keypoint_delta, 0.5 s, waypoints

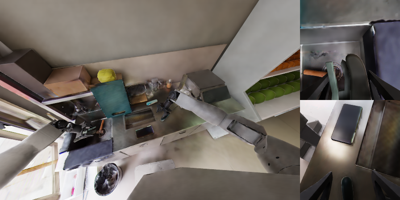R 84 659 349, -49 78 -38, -57 5 82, 64. L -473 698 217, 49 87 10, 23 -1 -97, 60. Base. Head -8 52. Camera 778, 0 79 61, 100 0 0

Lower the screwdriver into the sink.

R517520503567541539547534535 L507598516481505537500504459 B500500500
